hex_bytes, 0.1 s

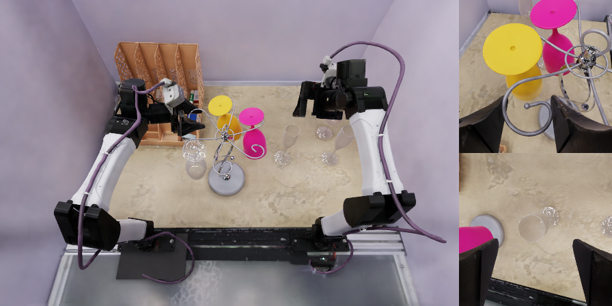R 253 648 507, -25 75 61, 96 25 9, 88. L -93 620 469, 96 17 23, 22 7 -97, 49. Camera 951, 0 87 49, 100 0 0

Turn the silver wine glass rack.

86D7FF7C788C87E91B0167F78297BD8CD7F17DBED7
